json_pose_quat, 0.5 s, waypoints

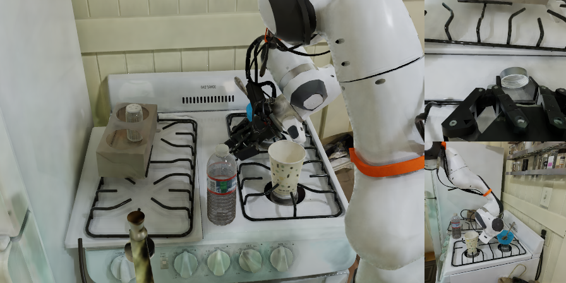R 542 127 46, 13 78 -61, 99 -17 0, 44. Camera -389 393 759, 80 -20 -57, -24 -97 0
{"arm": {"position": [0.542, 0.127, 0.046], "rotation": [0.285, -0.686, -0.578, -0.337], "gripper": 0.044}}

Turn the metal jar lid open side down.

{"arm": {"position": [0.539, 0.127, 0.045], "rotation": [0.282, -0.689, -0.579, -0.333], "gripper": 0.064}}
